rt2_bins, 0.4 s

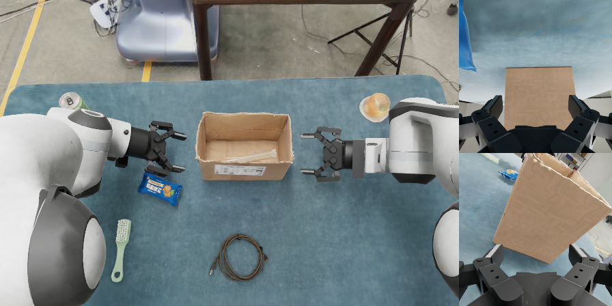R 578 -179 75, 19 91 -38, 86 3 50, 85. L 578 150 74, 2 -84 -54, 100 1 2, 85. Camera 230 30 864, 40 -1 -91, 0 -100 1

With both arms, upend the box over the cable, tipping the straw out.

0 128 128 128 128 128 129 0 128 128 129 129 128 128 0
